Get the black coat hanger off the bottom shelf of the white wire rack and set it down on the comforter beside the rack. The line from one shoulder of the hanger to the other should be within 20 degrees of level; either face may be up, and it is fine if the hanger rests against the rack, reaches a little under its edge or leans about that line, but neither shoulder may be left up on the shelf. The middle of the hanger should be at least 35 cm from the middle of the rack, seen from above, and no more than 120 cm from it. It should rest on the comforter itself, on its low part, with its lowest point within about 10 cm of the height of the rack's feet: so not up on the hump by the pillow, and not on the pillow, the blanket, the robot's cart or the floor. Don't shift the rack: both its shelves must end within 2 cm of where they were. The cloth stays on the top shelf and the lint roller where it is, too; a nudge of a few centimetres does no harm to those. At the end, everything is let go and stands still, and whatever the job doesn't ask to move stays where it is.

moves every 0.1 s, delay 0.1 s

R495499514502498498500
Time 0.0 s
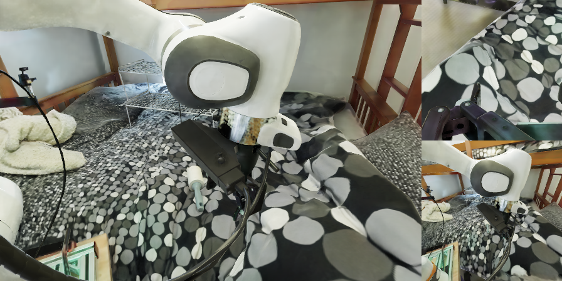C529 R503590342479598505445484582088e408486303

R491497529503496497500
R488496537504496496500
R484494543505495495500
R483493544505496494500
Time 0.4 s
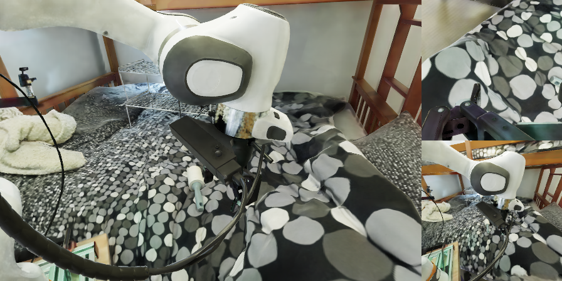C529 R501590349480598506441483579088e408486303

R482493545506496493500
R485494532505498495500
R485494532505498495500
R485494534505498495500
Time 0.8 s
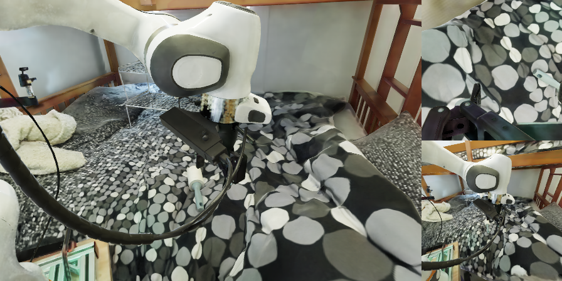C529 R497589362485598509435483574088e406487302

R484493541506497494500
R486494531504499496500
R486494533504498496500
R486494535505498495500
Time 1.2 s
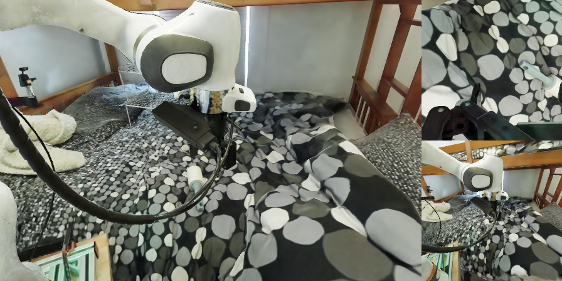C529 R494587373489599513431483570088e404487302

R485494542506497494500
R487495531505499496500
R487495532504498496500
R488495535505498496500
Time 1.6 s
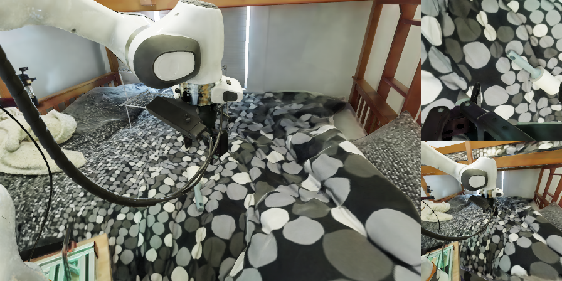C529 R490586385493598517427484566088e404487302

R487494542506497495500
R489496533504498496500
R489497534504498496500
R490497538504498496500
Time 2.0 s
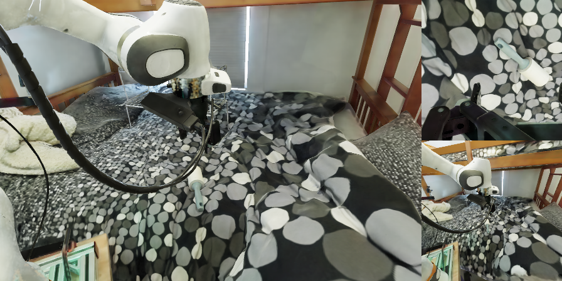C529 R487585394497598520423485562088e404487303

R490497544505497496500
R492498535504498497500
R493497538504498497500
R494496542505497497500
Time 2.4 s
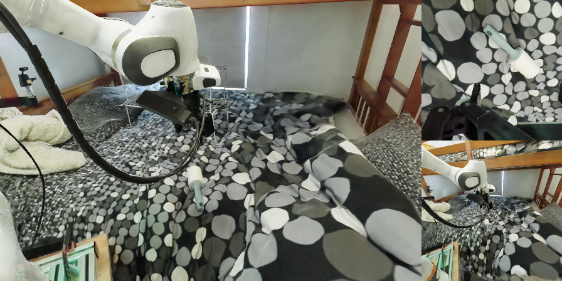C529 R483584405501597524419487558088e405487305

R493495549506496496500
R494496539504498498500
R494496540504498498500
R495496543504497498500
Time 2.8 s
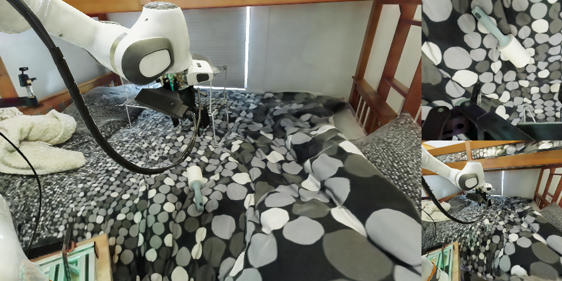C529 R481584415504596528417488554088e407486307

R494495549505496496500
R496496539504497498500
R496497541504497497500
R497497543504497497500
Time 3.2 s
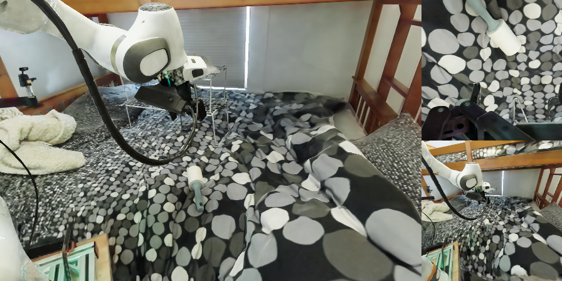C529 R478583426506594533414489549088e410486311

R496496549505496496500
R497497539503498497500
R498498541503497496500
R499498543503497495500
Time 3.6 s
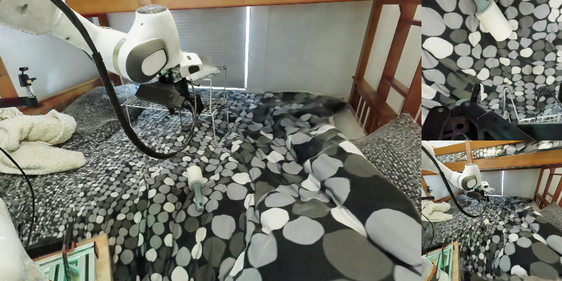C529 R476582439508592538411490544088e414487317

R498497550504496495500
R499498540503497497500
R499498542503497497500
R500498544504497496500
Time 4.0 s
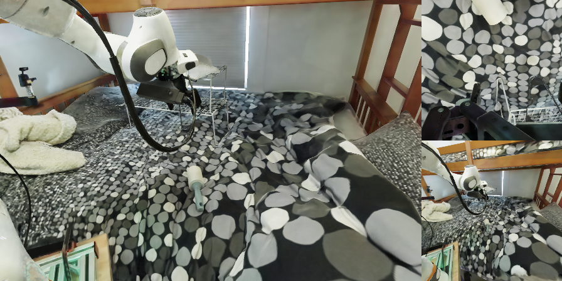C529 R474582449510591541409492540088e417488322

R499497551505496495500
R499498541504497496500
R499499543504497497500
R500499543504497496500
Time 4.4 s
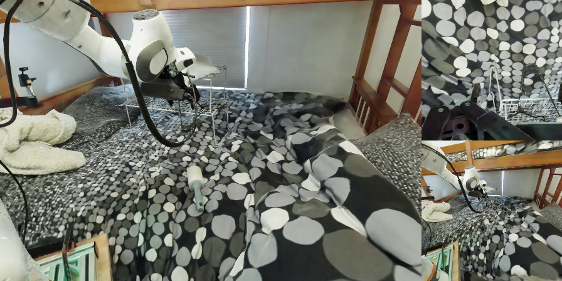C529 R473581460512588545407495536088e421489327

R500498544504496496500
R500498541503497497500
R500498536503497498500
R502498531503498498500
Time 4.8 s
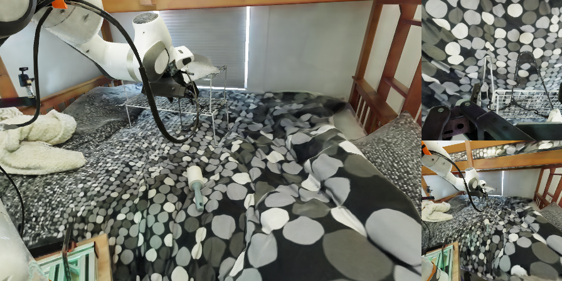C529 R472581470514586549405497532088e425491333

R502498527502499498500
R502498523502499498500
R502498520
R502498517
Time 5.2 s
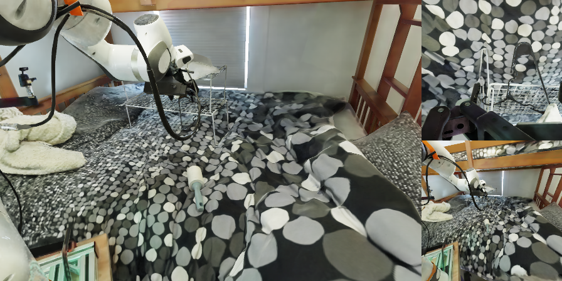C529 R471581476514585551404499529088e428493337

R503498516502500498500
R503498516
R503499514
R503499511
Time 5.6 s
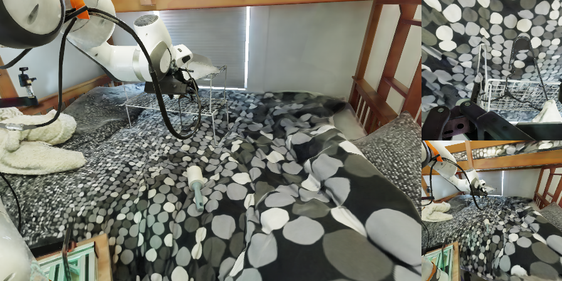C529 R471581480515584552404499528088e429494339

R504499508
R505499506
R505499505
R505498505
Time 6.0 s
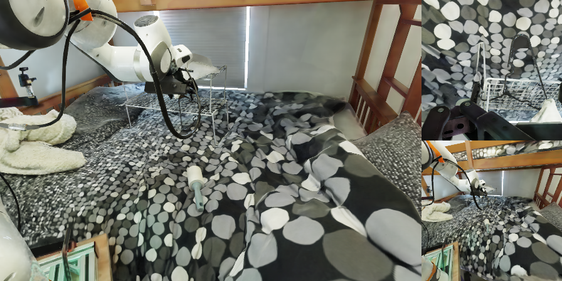C529 R471581481515584552404499528088e430495340

R504499504
R502500503
hold
hold
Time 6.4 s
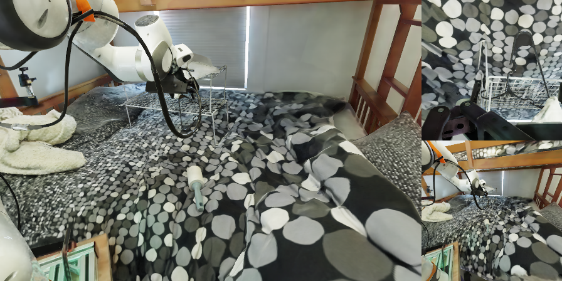C529 R472580482516584552404500529088e430495340

hold
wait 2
R498513505497498500500
R495526511494496501500
R495529512494496501500
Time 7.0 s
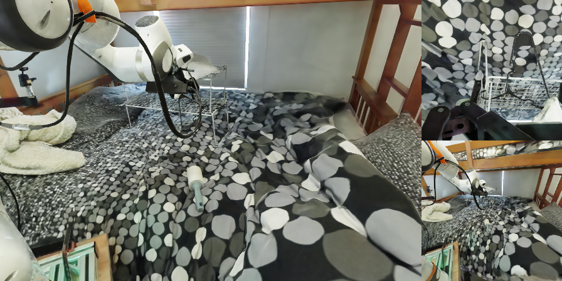C529 R471582482515584552404500528088e431496342

R495536516493496502500
R495540519492495502500
R495542520490495502500
R494544522490494503500
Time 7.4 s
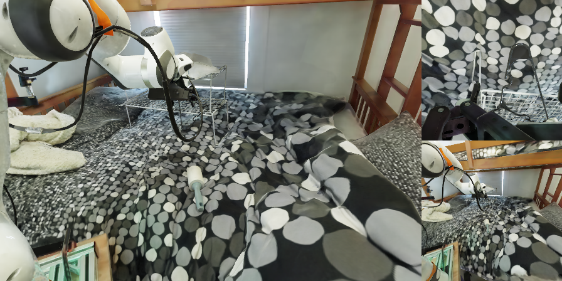C529 R469592486512587547403501524088e434500348

R494544523490494503500
R494543524490494502500
R496543525491494502500
R496543527491493501500
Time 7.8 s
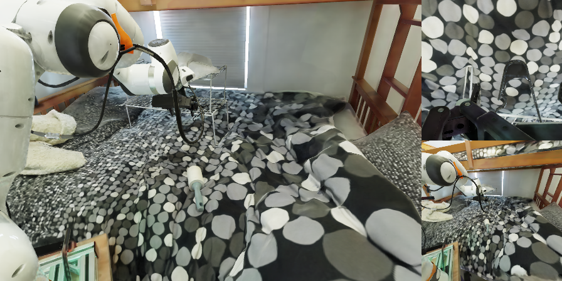C529 R466607492508592538402500520088e438510358

R497541528492493501500
R500529521494494501500
R501525521496495501500
R503520519497496500500
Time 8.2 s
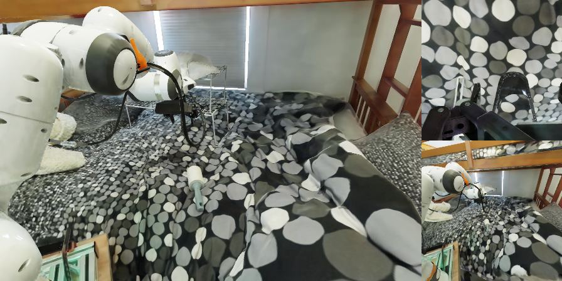C529 R465617498506594533402500517088e440518366

R503518518497496500500
R502517517497496500500
R501514515498496500500
R502511513498497500500
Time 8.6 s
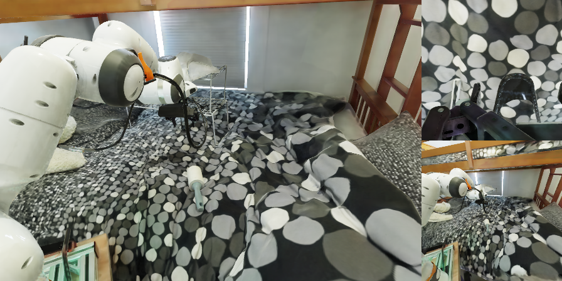C529 R466623503505595532401500516088e441525371

R502509510498497500500
R503507508498497500500
R502506508498497500500
R502506507499497500500
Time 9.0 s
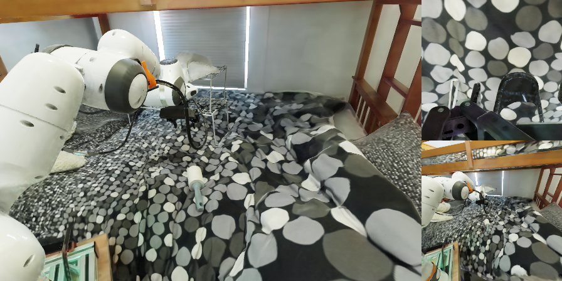C529 R466626506505595532401500516088e441530374

R502506507499497500500
R502505505499497500500
R502503503498497500500
R501501501498497500500
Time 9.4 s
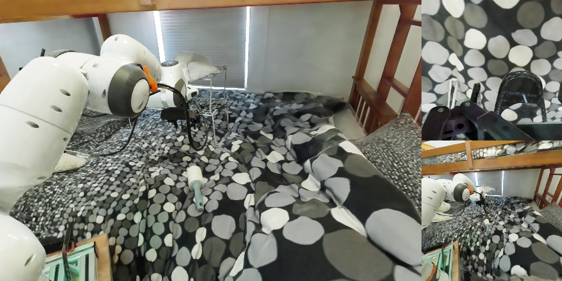C529 R466628508505595532401500517088e441532375

R501499500498497500500
R500498499499497500500
R501498499499497500500
R500499499499497500500
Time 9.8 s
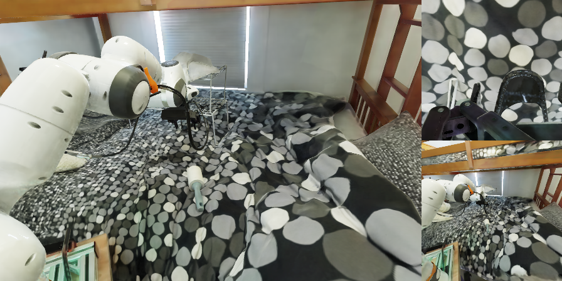C529 R466628508505595531401500515088e441533375

hold
hold
hold
hold
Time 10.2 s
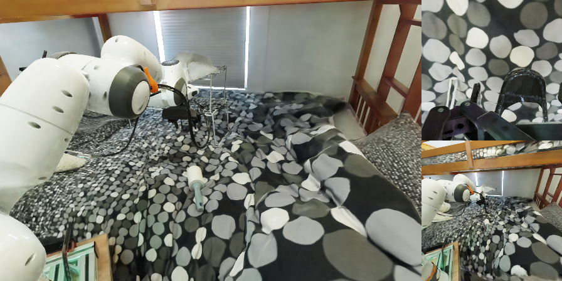C529 R467628508505595531401501513088e441533375

hold
hold
hold
hold
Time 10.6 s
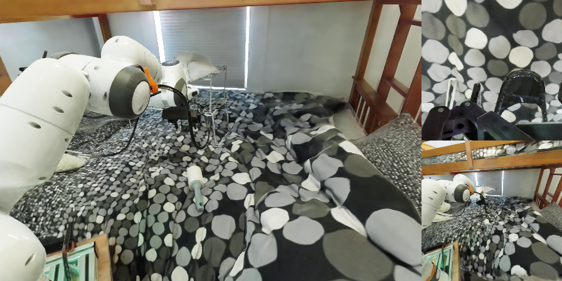C529 R466628508504595531401500513088e441533376

hold
R500500500500500500460
R500500500500500500460
R500500500500500500460
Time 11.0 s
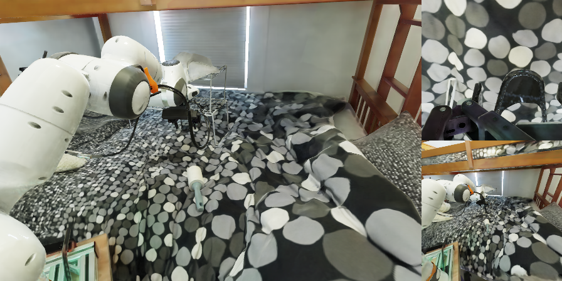C529 R466628508504595531401500514081e441533376

R500500500500500500460
R500500500500500500460
R500500500500500500460
R500500500500500500460
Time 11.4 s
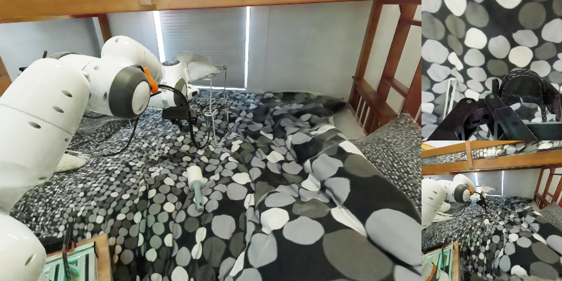C529 R466628508504595531401500514050e441533376

R500500500500500500460
R500500500500500500460
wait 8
R497489497500499500490
R493478494500497500490
R481476485500493500490
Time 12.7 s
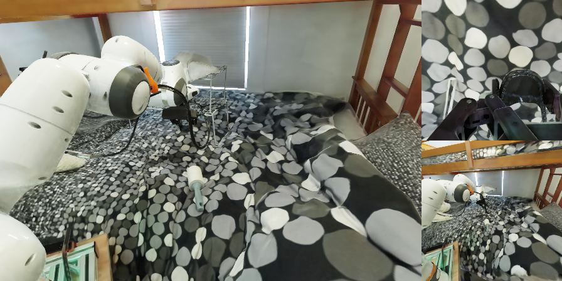C529 R466628508504595531401500513050e441532375

R470477475499490501490
R466483468499489501490
R464488461499489501490
R463492457499488500490
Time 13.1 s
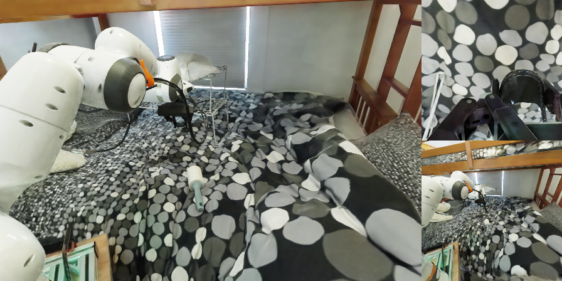C529 R459623506501595531400500504050e440527373

R464494456500489500490
R463495453500489500490
R464494451500490499490
R466494451500491499490
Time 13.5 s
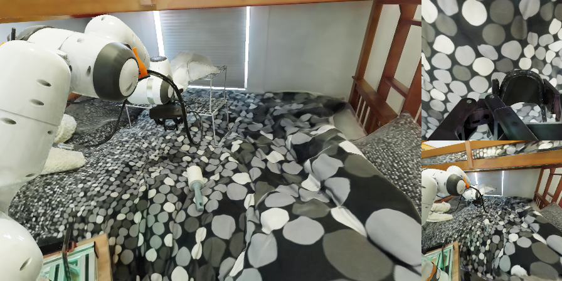C529 R449623497497595530400499493050e439520368

R467494449500492499490
R467494448500493499490
R470495449500494499490
R470498448499495499490
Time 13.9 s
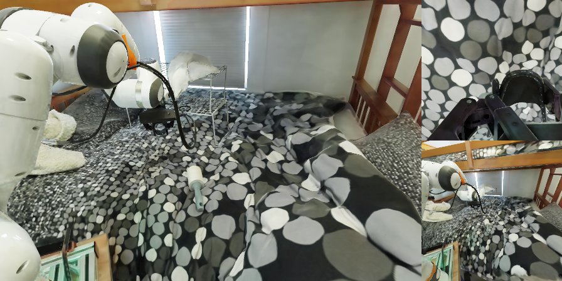C529 R439623487494596528401499485050e437512362

R469501448499496498490
R471503451499497498490
R470507452
R470511454499499498490
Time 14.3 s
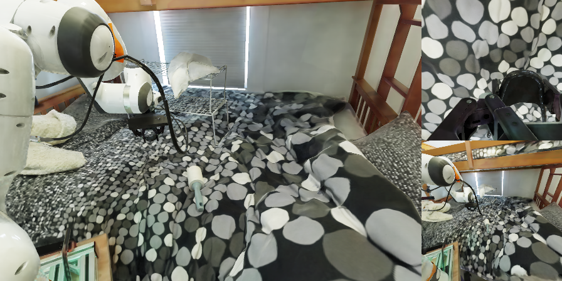C529 R429625475493597525402499479050e433506357

R471512456
R471513459
R474511463500502498490
R479509466500503498490
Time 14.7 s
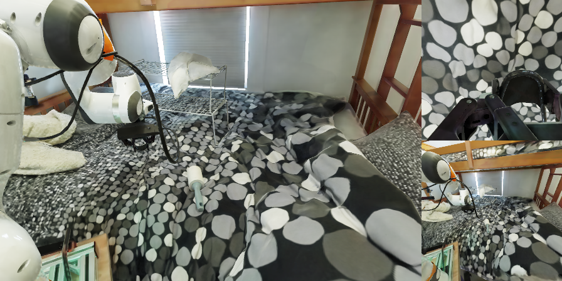C529 R421631467492597523403498477050e431504355

R484506471500503497490
R492502477501503497490
R494501480501502497490
R496500482501502497490
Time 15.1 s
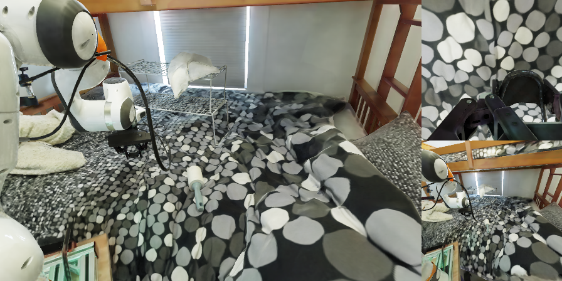C529 R415634461492597521403497477050e429503354

R496500483501502497490
R496499484502503497490
R496499485502503497490
R496499485502502497490
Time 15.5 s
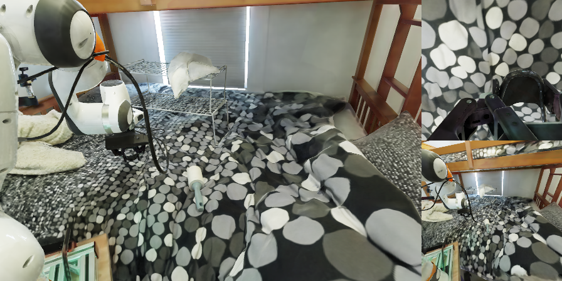C529 R413636459492598520403497477050e428503354

R496499484502502497490
R498497486502502497490
R500496488502503497490
R502494490502503497490
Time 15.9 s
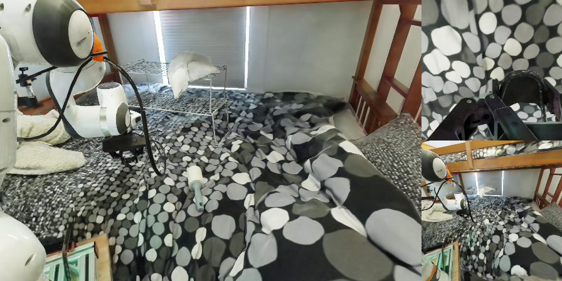C529 R411638457493598520403497477050e427502354

R503494491502502498490
R503494491502502498490
R502494491502502498490
R502494491502502498490
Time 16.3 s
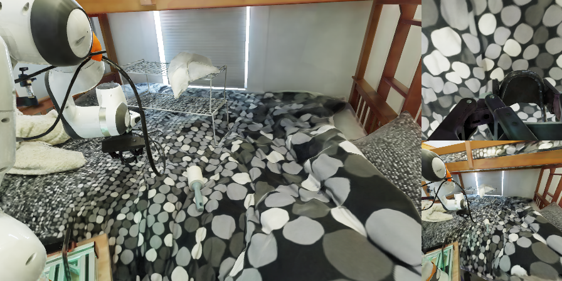C529 R411637457493598520403498478050e427502353

R502495493
R501497496
hold
hold
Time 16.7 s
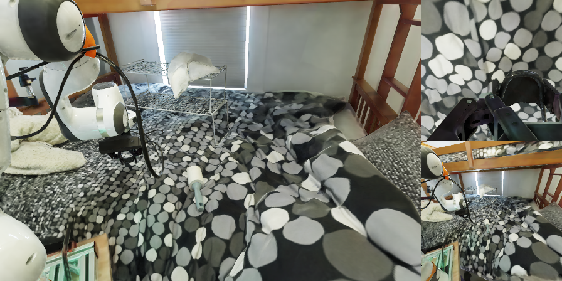C529 R411636454495598522402500479050e426500351

R499502502
R499502502
R499502502
R499502502
R499502502
R499502502
R499502502
R499502502
R499502502
R499501502
R500500503
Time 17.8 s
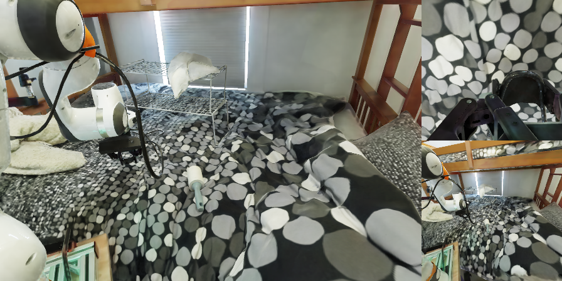C529 R411636454495598522402500479050e426500351

R500500503
R500500502
hold
hold
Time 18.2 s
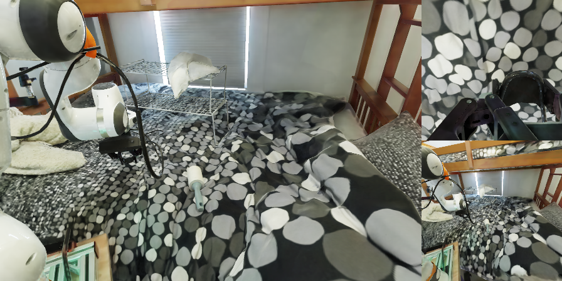C529 R411636455495597522402500479050e426500352

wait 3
R497511498
R493522496
R492522497
R490525496
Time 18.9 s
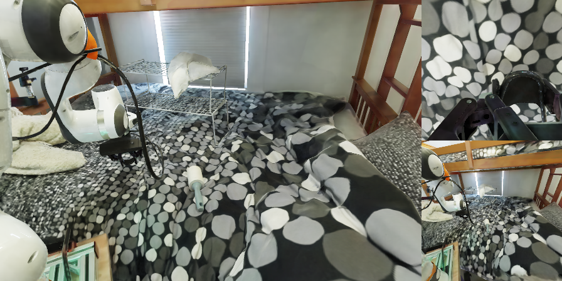C529 R411639454496598521402500478050e426501353

R491524497
R492522497
R494516498
R494514499
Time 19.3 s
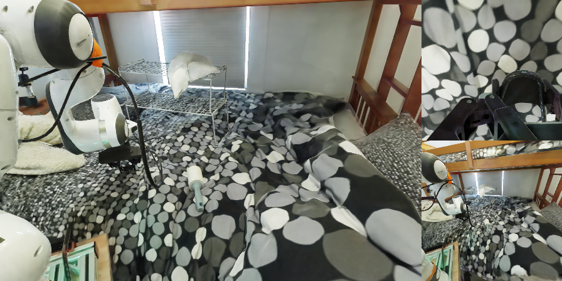C529 R408646453495598521403500477050e425505357

R495511499
R496509500
R496508500
R496508500
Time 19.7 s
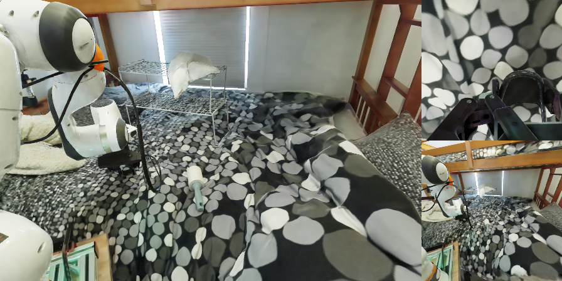C529 R407650452495598521403500477050e425506360

R496508500
R496509500
R497506501
R498504501
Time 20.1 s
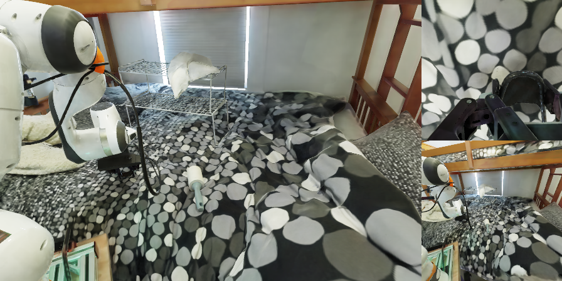C529 R406652452495598521403500477050e424507361

R499501501
R499500501
hold
hold
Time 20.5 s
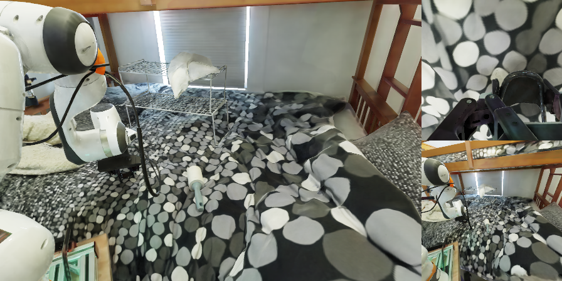C529 R406653452495598521403500478050e424508362

hold
hold
R500500500500500500538
R500500500500500500538
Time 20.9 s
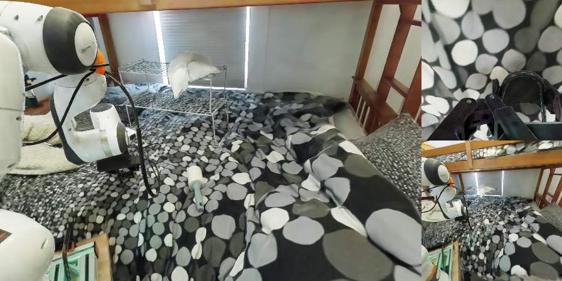C529 R406653452495598522402500479050e424508362

R500500500500500500538
R500500499500500500531
R500500499499500500522
R500500499499500500513
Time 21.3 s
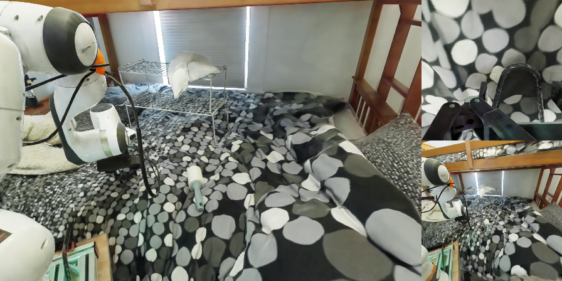C529 R406653453495597522402500479083e424508362

R500500499499500500505
hold
hold
hold
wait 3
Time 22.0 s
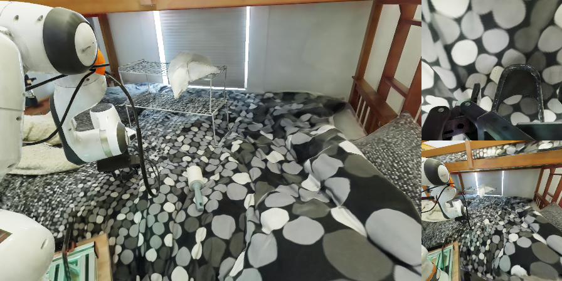C529 R406653452495598522402500479088e424508362

hold
hold
hold
R500485498
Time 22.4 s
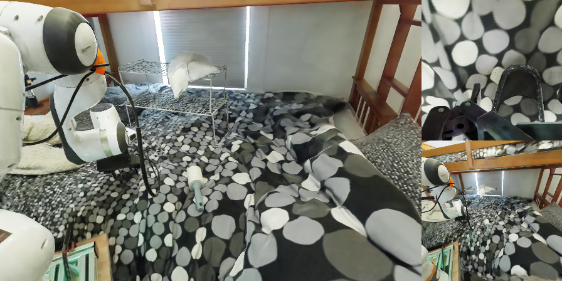C529 R406653452495598521402500479088e424508361

R501471495
R503452492
R505438488
R507435484
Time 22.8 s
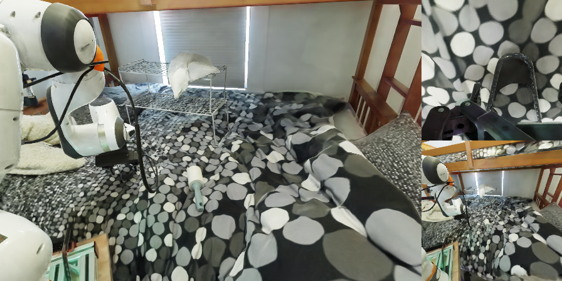C529 R405646453494598521402498480088e425505358

R507439480501498498500
R507459480500498497500
R506477482500498498500
R505492485
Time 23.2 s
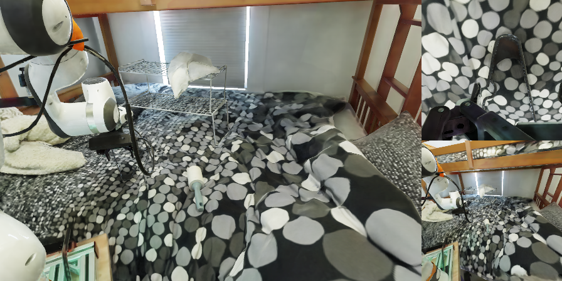C529 R405629452495598521402499481088e423497347

R504499488
R504500491
R504499493
R503497495
